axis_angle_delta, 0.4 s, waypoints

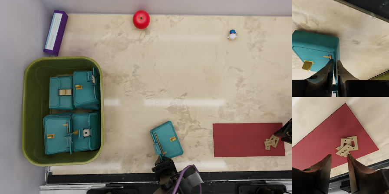R 240 -383 61, 6 -1 -100, -63 -78 -3, 32. L 155 108 71, 10 -3 -99, -35 94 -7, 3. Camera 307 199 870, 12 -4 -99, -1 -100 4

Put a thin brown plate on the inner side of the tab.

right position: -1.9 0.1 -0.6; rotation: 0.21 0.97 -0.11 4.1; gripper: 3.2
left position: -0.4 0.8 -0.7; rotation: -0.07 0.03 -1.00 15.9; gripper: 0.0
